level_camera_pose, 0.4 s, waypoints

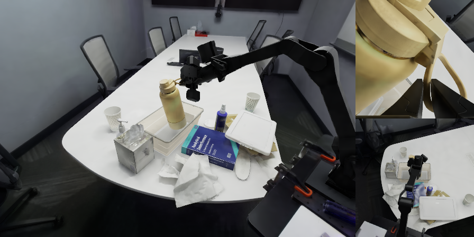R 26 319 735, -66 54 52, 0 -70 72, 5. Camera 602, 2 57 82, 100 -3 0
R507580434434554552500430572005

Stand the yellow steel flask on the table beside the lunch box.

R507574434434554553501430572000
